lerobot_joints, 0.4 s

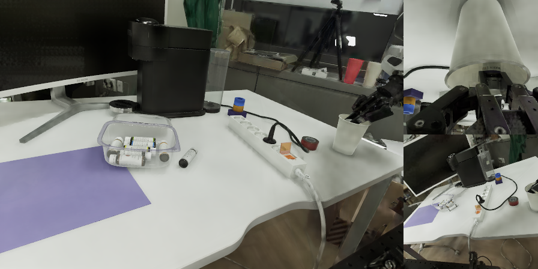R joints -61 55 1 -75 33 103 -136, 429 -492 103, 30 56 -77, -87 50 3, 22. Camera 54 282 335, 76 -50 -42, -50 -86 12
{"j1.pos": -61.0, "j2.pos": 54.7, "j3.pos": 0.6, "j4.pos": -75.0, "j5.pos": 33.5, "j6.pos": 103.1, "j7.pos": -136.2, "grip.pos": 25}

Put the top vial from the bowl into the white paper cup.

{"j1.pos": -61.0, "j2.pos": 55.7, "j3.pos": 0.9, "j4.pos": -73.5, "j5.pos": 33.8, "j6.pos": 103.9, "j7.pos": -136.7, "grip.pos": 0}
